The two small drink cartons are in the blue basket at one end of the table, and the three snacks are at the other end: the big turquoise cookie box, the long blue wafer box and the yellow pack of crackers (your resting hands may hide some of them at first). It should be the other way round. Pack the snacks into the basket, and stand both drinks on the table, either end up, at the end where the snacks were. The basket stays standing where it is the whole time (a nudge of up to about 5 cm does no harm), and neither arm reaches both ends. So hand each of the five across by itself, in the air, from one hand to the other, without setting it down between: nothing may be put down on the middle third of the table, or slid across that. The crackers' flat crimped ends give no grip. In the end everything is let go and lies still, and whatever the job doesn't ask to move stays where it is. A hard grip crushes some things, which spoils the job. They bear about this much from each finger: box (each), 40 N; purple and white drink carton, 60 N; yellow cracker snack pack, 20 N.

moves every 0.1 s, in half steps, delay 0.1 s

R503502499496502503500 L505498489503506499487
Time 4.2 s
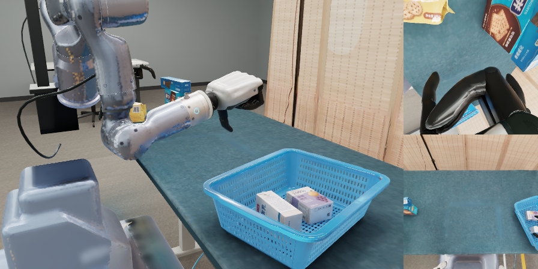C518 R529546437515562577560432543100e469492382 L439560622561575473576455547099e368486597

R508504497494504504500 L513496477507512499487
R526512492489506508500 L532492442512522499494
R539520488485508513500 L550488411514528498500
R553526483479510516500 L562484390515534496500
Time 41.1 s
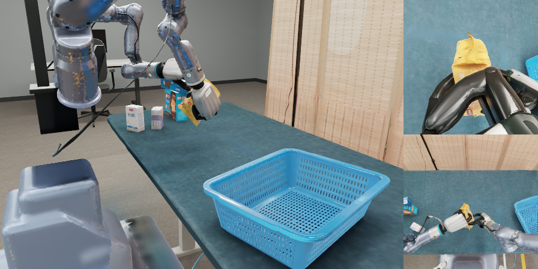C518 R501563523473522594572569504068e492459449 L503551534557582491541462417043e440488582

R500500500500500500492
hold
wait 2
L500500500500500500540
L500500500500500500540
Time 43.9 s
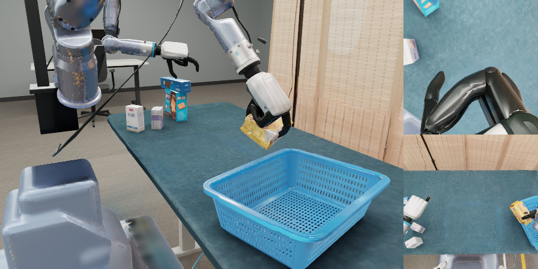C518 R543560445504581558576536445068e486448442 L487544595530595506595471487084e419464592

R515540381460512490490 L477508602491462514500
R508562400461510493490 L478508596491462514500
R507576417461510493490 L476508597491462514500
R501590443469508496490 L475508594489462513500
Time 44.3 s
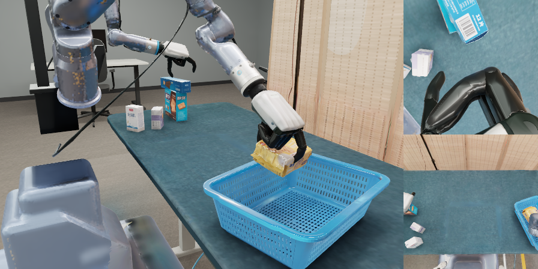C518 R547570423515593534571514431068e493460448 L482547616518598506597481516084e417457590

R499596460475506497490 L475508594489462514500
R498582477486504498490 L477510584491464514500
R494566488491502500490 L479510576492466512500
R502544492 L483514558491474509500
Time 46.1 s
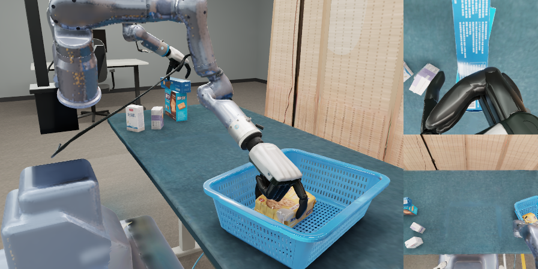C518 R547595416518597518569501427091e499490455 L475556643502600499584499555085e423457587

L500540500
L500526500
L501510503501500498460
L502502501501500498460
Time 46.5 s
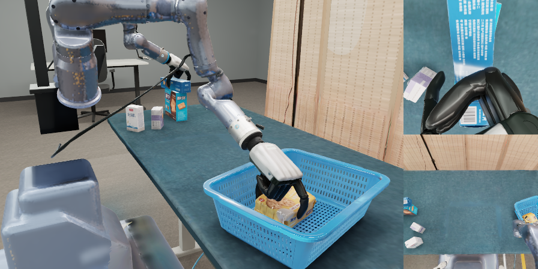C518 R547595416519597518569500427092e499490455 L475563643501600499584499555076e425463589

L501498503501500498460
L500500500500500500460
L500500500500500500464
L500500500500500500464
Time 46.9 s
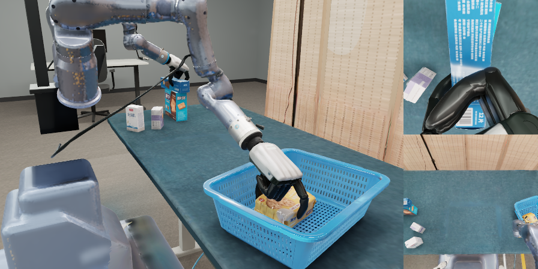C518 R547595416519597517568500427092e499490455 L475563643502600499584499555041e425463589

L500498500500500500464
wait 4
R500480500 L502484496496498498490
R499460502503500499500 L503468493
R500426509507496499500 L510446465484498492490
R498404517513492502500 L513436435469496490490
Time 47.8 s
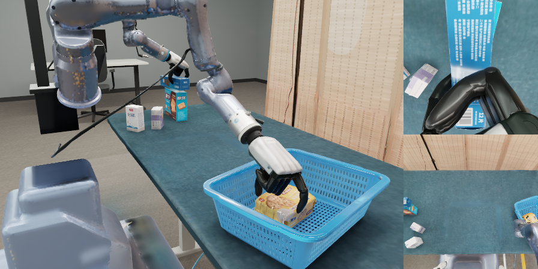C518 R546589416518597519569501427092e499484453 L475559641503600495583500556041e423459588

R497398539521486501500 L520436412461494488490
R489404555530480501500 L523444396456492485490
R481428582539474503496 L524456385454494485490
R475448599542472505500 L523462382456494485490
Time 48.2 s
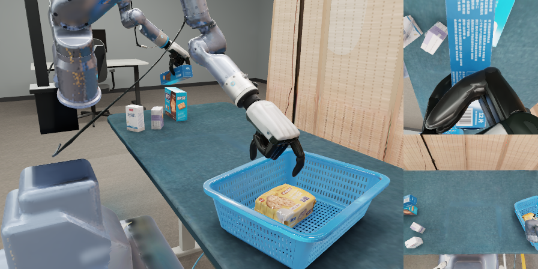C518 R543571424513592536576514437092e494461445 L479548622513594468581509559041e414445582

R465474614543472507500 L523472378456494485490
R462486615542472505500 L525476379454492485490
R453498617539472506500 L523486378455492487490
R450502614537474507500 L523492378456494485490
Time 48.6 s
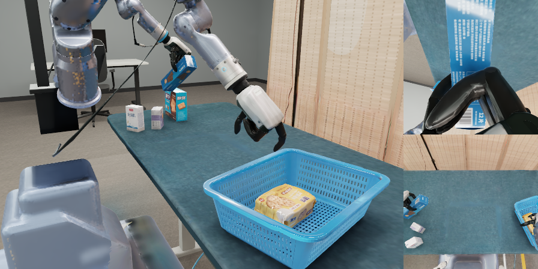C518 R536566447500577564585533460092e488450434 L484542598525576441579520559041e409439579

R445504614537474507500 L524506376456494485490
R443504610537474507500 L521516383458494486490
R438502610537474507500 L520526381457494488490
R434502610535474506500 L520532381457496488490
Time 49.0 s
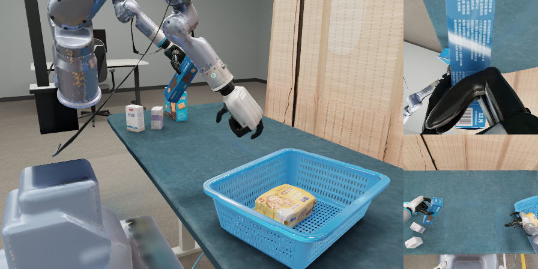C518 R526566471485557581589544486092e489454426 L489543572536550421578530555041e409444583

R430500608535474506500 L521536383458496486490
R431498607535474506500 L520540385458494486490
R433498603535474506500 L519540391458492486490
R434498601537474507500 L519540396458494486490
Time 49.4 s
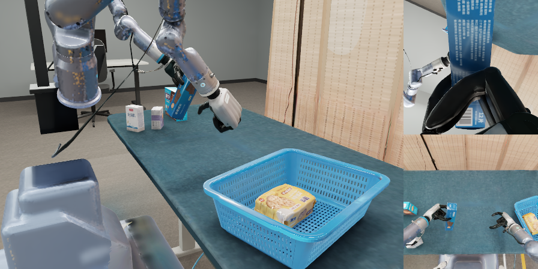C518 R512565494467534588587547514092e493465420 L493551548543520412579539548041e415462592

R447498583531480504500 L515534414463494489490
R456500568527482504500 L512526433468494489490
R472500544519488502500 L508516460478496491490
R482500524512492503500 L505510476487498496490
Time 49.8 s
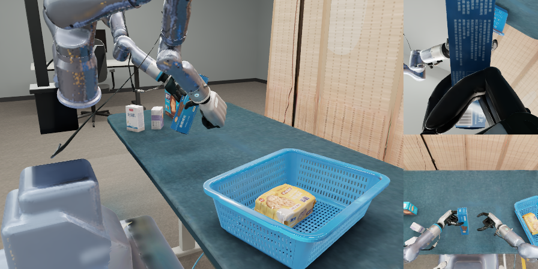C518 R503565510454514588582544536092e497480417 L496557532547494412581543540041e419486597

R490498511505496503500 L505502489495498497490
R498500504 L501500494
hold
hold
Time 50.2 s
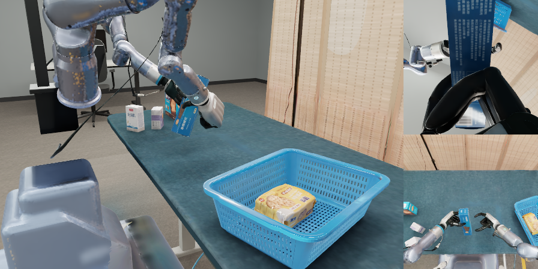C518 R501565513452511587581544539092e497484416 L497558530548490413581544539041e419491597

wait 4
R492502516502500496500
R487506532504498495500
R474508545
R472508549
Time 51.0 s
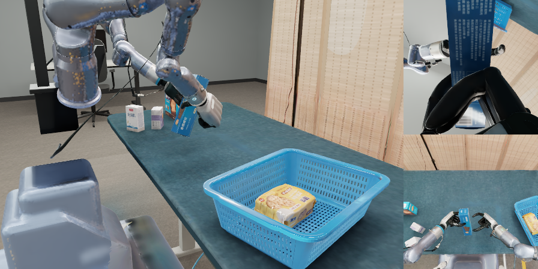C518 R499566517452510587581542541092e498486419 L497558530548490413581544539041e419491597

R477504538
R483504525
R493502510500500500460
R496502503500500500460
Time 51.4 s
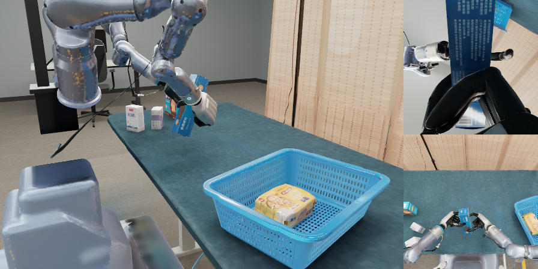C518 R496567524451509587581541541081e500489426 L497558530548490413581544539041e419491597

R500500500498500499460
R500500500498500499460
R504502497498502499465
R504502497500502500464
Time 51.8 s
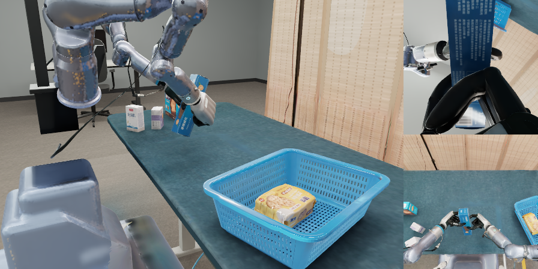C518 R495567524451509587581542541041e500489427 L497557530548490413581543540041e419491597

R504502497500500500464
hold
hold
hold
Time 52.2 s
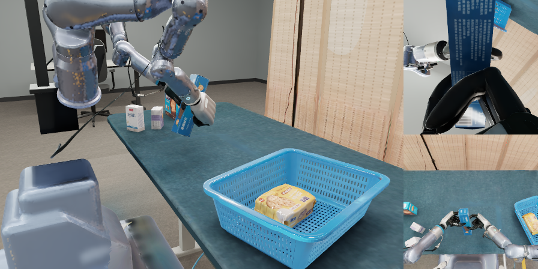C518 R495567524451509587581542542041e500489426 L497558530548490413581544540041e419491597

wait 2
L500500500500500500539
L500500500500500500539
L500500500500500500528
R491496505 L503500504500500500507
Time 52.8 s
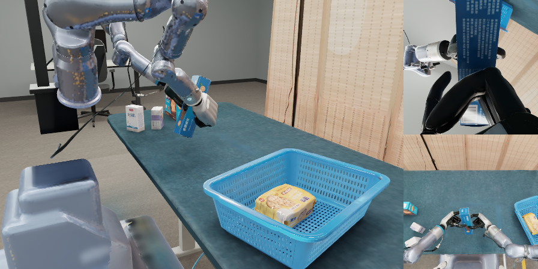C518 R497567523452510587582541540041e500489426 L496557529548489413581544539067e419491597

R490496506 L503500504
R491496505 L502500505
R494498504
R507496486497502501490 L495502515502500501500
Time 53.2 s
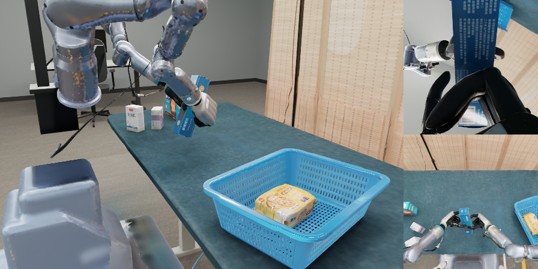C518 R496567523451510587581542541041e500488426 L497557529548489413581544539068e418490597

R518494467494504499490 L487504527505500503500
R539488432479510499490 L478508556518504504500
R550484409465516499490 L471510575530508508500
R559470400458520495490 L471510597540508510500
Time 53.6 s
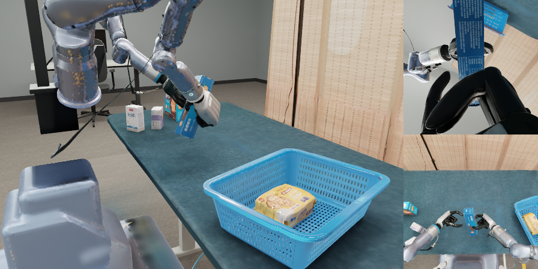C518 R500565514455519587583546533041e498478425 L494558537546498411581542541068e415484598

R557464394455522496490 L472508600543510512500
R560458393458524495490 L476506606541510511527
R562454394460524496490 L479506608541510511527
R561458392460522496490 L478508609541510511514
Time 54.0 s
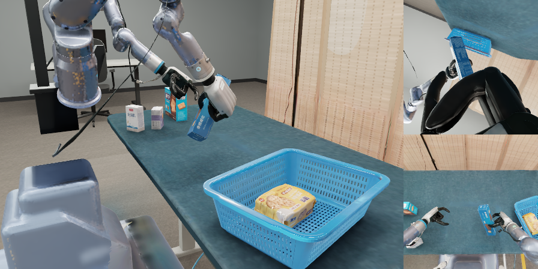C518 R511559491468548582587549505041e487451431 L488560558538528412582534546086e411468597

R565458396464524496490 L478506609541508511505
R565470393463528498490 L479506612542508509500
R565480393461528497490 L480504610540510508500
R560498393460528496490 L478504609541510511500
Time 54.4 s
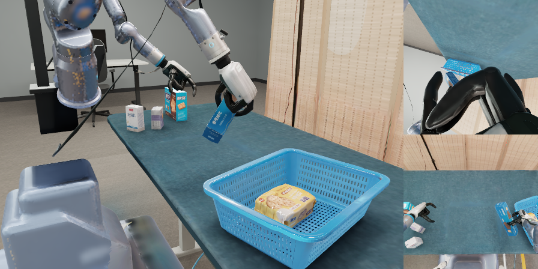C518 R524553468480572566587544478041e476439440 L484561581529556423583525550092e409459594

R557512390458528495490 L478502609541510511500
R554528388455526496490 L481500609541510511500
R553538386454524498490 L478500609543510512500
R547550392454524498490 L479500608544510510500
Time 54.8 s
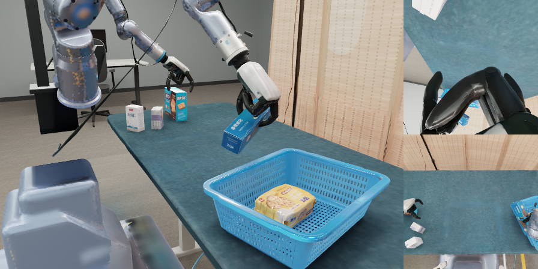C518 R536556446492589544582531452041e481445448 L480562603518579442585517550092e409455592

R546556396454524498490 L480498610544510510500
R539566405456522499490 L479500608544510510500
R535572413459522498490 L481502604542510509500
R520568436469516500490 L481504600540508510500
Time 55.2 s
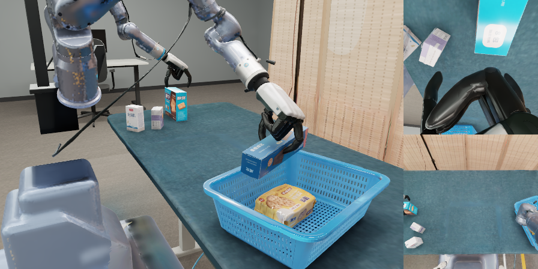C518 R547567427500599515574510433041e492464458 L476561626509595469588507547092e411457592

R508562455478512500490 L477506598540508510500
R504548473487508500490 L482508580531508508500
R499538484493504501490 L482512565523506507500
R500528491 L489514541515504505500
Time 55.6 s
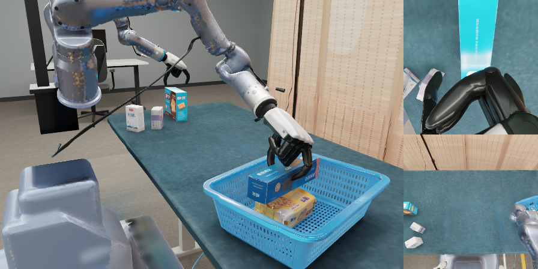C518 R550579420500600501569501428041e497483461 L473562644502600494591501542092e413462594

R501522494 L491516524510502503500
R501510494 L496510509
R500502496 L496504505
hold
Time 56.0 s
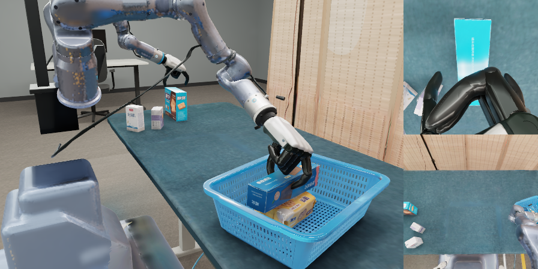C518 R550582419500600501569501427041e497488460 L472564648500600500591500541092e414466595

hold
R500498496
R500498496
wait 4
R501500498500502500540 L498518499
R500500500500502500540 L498534499
R499500502500500500529 L498548499
R498504504500500500508 L502550501
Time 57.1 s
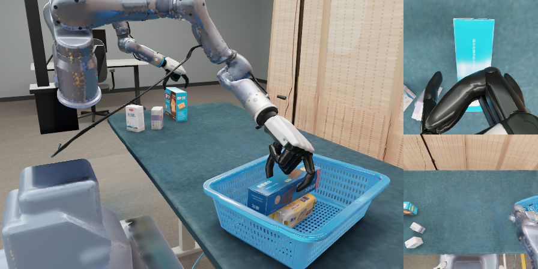C518 R550582418500600500568500427065e497488460 L471569649500600500591500541092e415470596

R500502504 L501538498
L501524498
L503508504500498500460
L502502501500498500460
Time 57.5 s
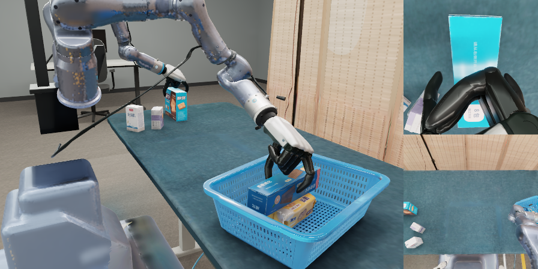C518 R550582418500600500568500427067e497488460 L471576649499600500591501541084e416476597

L504496500501500498460
L504498497501502498460
L504498500501500498460
L504496502500500500460
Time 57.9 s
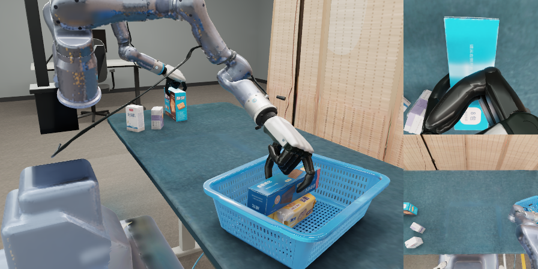C518 R550582419500600500568500427067e497488460 L471576648499600500591500541049e416476597

L504496502500500500460
L503498499
hold
hold
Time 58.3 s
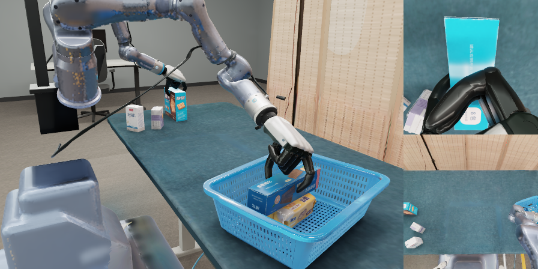C518 R550582419500600500568500427068e497487460 L471576648499600500591501541049e416475597

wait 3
R499482502502498501500 L502480496496500498490
R499464502 L502462492495498497490
R499438521513494500500 L511448463478494494490
R491426542526490501500 L517446428461490493490
R490434573540484499500 L523456400455490492490
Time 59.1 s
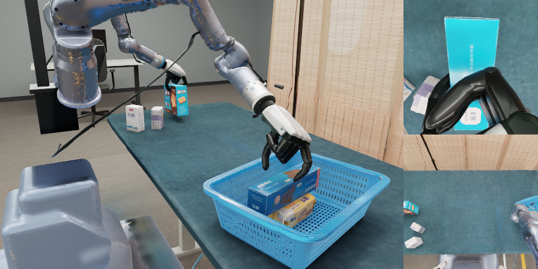C518 R548574421498600506570506429068e496477458 L472569643503599488589503545049e414467596

R484452594549482499500 L525472383453490491490
R476470606552480503528 L524488372452490493490
R473480607552478503528 L527492371455490492490
R464488607555478502514 L527496369455490492490
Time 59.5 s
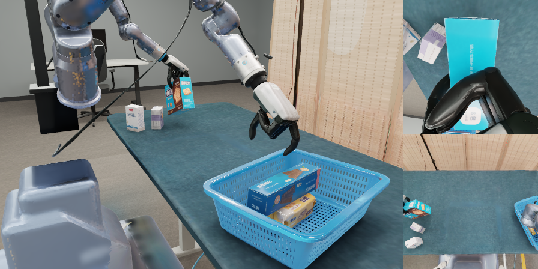C518 R543566441494592539578528445086e491456447 L477563619512589457586513549049e412457592

R460492603554480504505 L526500368453490491490
R452494599552478503500 L523500369453488491490
R447496597552478503500 L518502369453488491490
R438498592551476505500 L517504368452488490490
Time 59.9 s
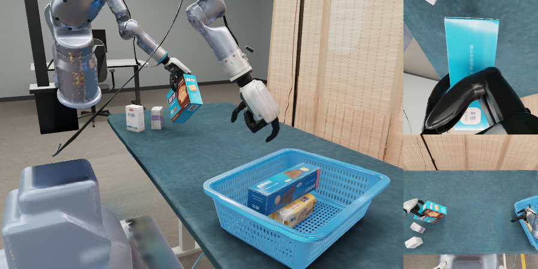C518 R535564463486570570584546471092e487450434 L483563593523569432583523551049e412456591

R437498590551476505500 L516504370449488491490
R432500585550474502500 L514506374449488491490
R432500582550476502500 L512504373449488491490
R431502580549478504500 L510504374450490489490
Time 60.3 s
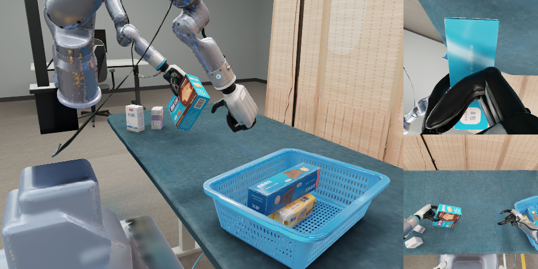C518 R522563484471539588585553505093e489459416 L487563566534539414580535548049e412464595

R435500580547480503500 L511504379450490489490
R440502569540484504500 L509504398457490493490
R452500559534488503500 L507502412466492492490
R471500537523492502500 L506500441478494494490
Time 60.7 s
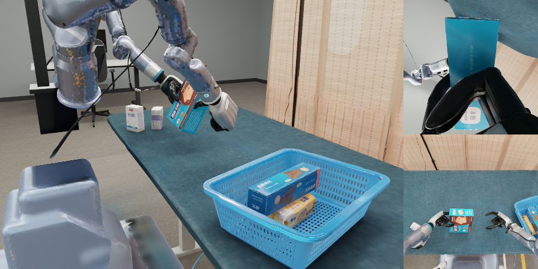C518 R510563499458510590581549532093e489482401 L489564544542508410580544541049e413479599

R480500524514494502500 L502498459484496497490
R492502507506498501500 L502498483492498498490
R495502502 L498500490
L500498496
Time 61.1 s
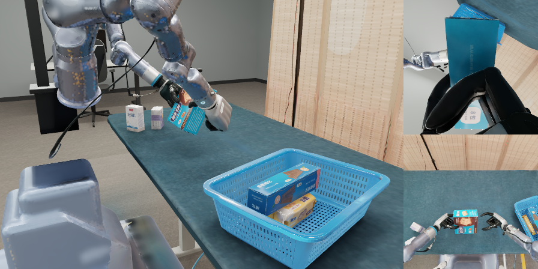C518 R506563504455501590580546539093e487491398 L490564538545499411580546539049e413487599

L500498496
L500498496
L500498496
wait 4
R492500516499500502500
R483502532499502506500
R473500547
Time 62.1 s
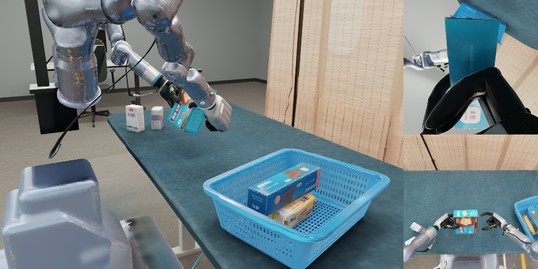C518 R506563505456501590580547538093e488492399 L490564537545499410580546539049e413487599

R473502551
R478500541
R483500527
R494500513500500500460
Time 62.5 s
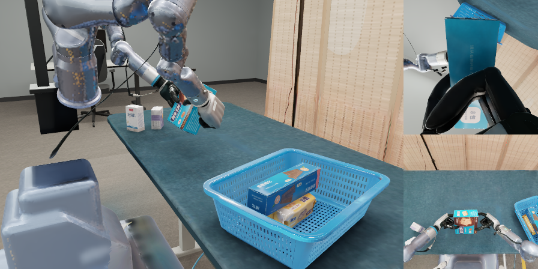C518 R501563514456500590579548538093e493494406 L490564537545499410580546539049e413487599

R496500505500500500460
R497500501500500500460
R495500502500498500460
R496500503499498502460
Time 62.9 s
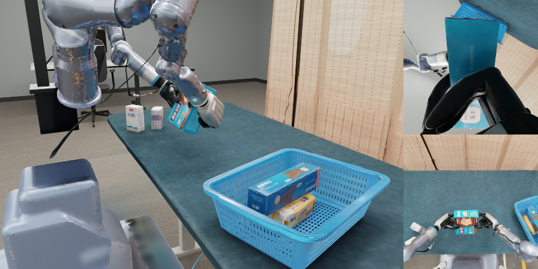C518 R501564515457501590579548538049e493494407 L490564537544498410580546538049e413487599

R496500503501498503460
R496498500502500501460
R496498500
hold
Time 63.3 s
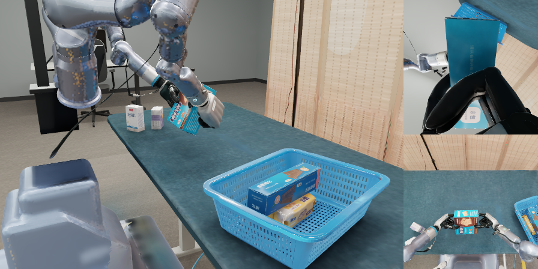C518 R501564515457500590579548538048e493494407 L490564537544499410580546538049e413487599

hold
hold
hold
L499502502500500500539
L499502502500500500539
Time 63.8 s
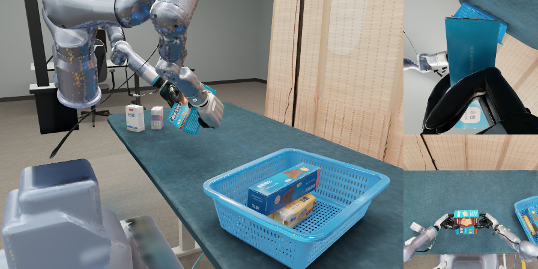C518 R501564515457500590579548538048e493494407 L490564537544499410580546538049e413487599

L499502502500500500528
R507502499 L498500495499502502507
R507502499 L498500495
R507500499 L498498495
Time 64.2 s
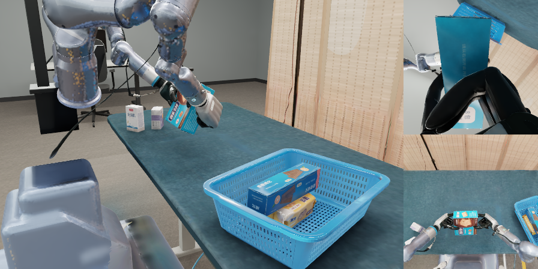C518 R500563515456499590578548539048e493494407 L490564538545499411580546539076e413487599

R505500498 L497500496
R512498484496502500490 L493498510
R519496469492502498490 L487496523
R530490441477508498490 L477494553
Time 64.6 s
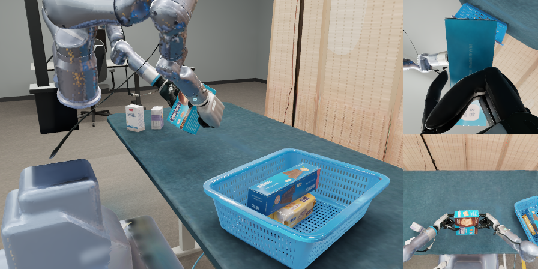C518 R502563513457501590579549537048e493490408 L489563538544499410580547538076e411486600

R536482424465512499490 L468492571
R552472410458516495490 L461492586
R557468405456516494490 L459490585
R558462403456516494490 L464494576
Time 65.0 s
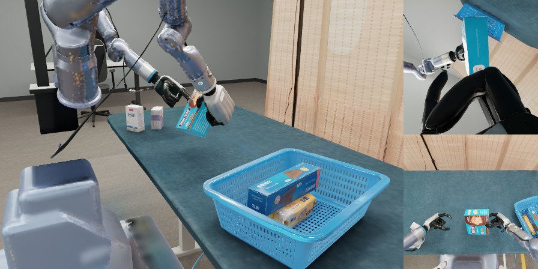C518 R510560497465525590582555517048e490466413 L482561552544498410580547538076e396482602

R560458402458518495490 L470496563
R564452404460520496490 L479496543
R565448407464520496490 L485496531
R567446408464522496490 L493496514
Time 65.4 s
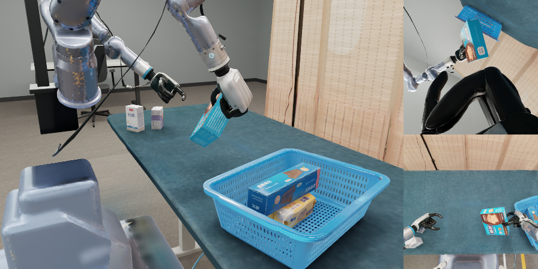C518 R521554475474554580584553492048e479443426 L477560563544499410580547538076e382482601

R569446402462526495490 L499500506
R562450399461526497490
R556454398460522496490
R555458400460520496490
